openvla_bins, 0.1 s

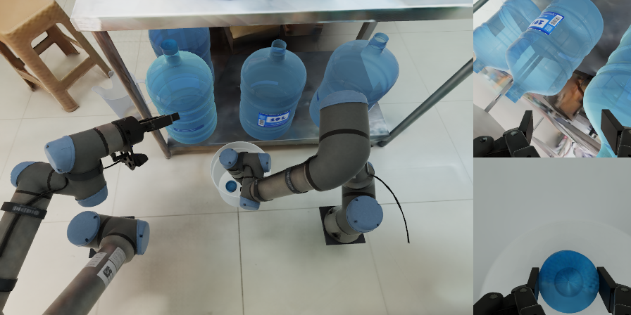R 59 127 1216, 30 41 86, -4 91 -42, 56. L -202 -123 754, 63 -39 67, -73 -2 68, 67. Camera 1181, 0 -43 -90

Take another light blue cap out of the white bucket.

127 126 124 128 128 128 117 128 128 128 128 128 128 197
